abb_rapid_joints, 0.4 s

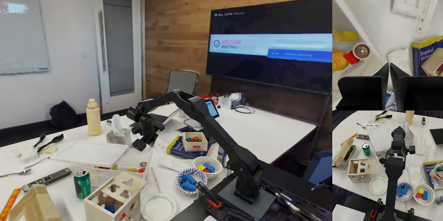R joints 7 145 117 -57 20 -3, 503 0 149, 12 -33 -94, 13 -93 34, 2. Camera -177 565 659, 68 -66 -34, -69 -73 3
MoveAbsJ [6.7,145.1,116.6,-56.6,19.7,-3.0], vmax, fine, tool0;
g_MoveTo 2.2;

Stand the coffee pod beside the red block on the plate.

MoveAbsJ [12.0,154.2,122.5,-55.4,20.9,-8.5], vmax, fine, tool0;
g_MoveTo 0.0;
